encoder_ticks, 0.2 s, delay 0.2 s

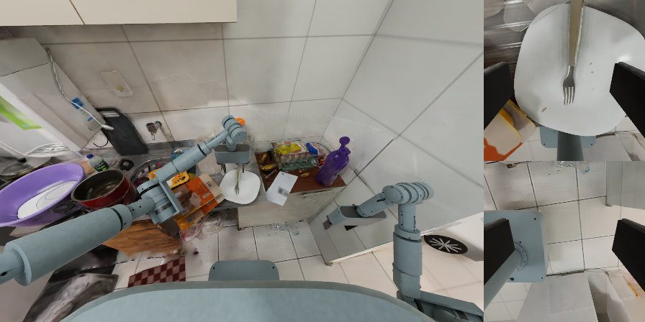R joints 119 -66 -82 -120 30 135 8, 325 -417 35, 5 1 -100, -2 -100 -1, 88. L joints -151 -104 146 -75 -29 110 -63, 583 46 126, 13 0 -99, 1 -100 0, 88. Base. Camera 123 1 680, 69 0 -73, 0 -100 -1
3396,1294,1120,686,2393,3580,2143,88,329,860,3704,1190,1721,3295,1332,88,0,0,2048

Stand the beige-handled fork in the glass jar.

3396,1294,1120,686,2393,3580,2143,88,329,860,3704,1190,1721,3295,1332,88,17,8,2033
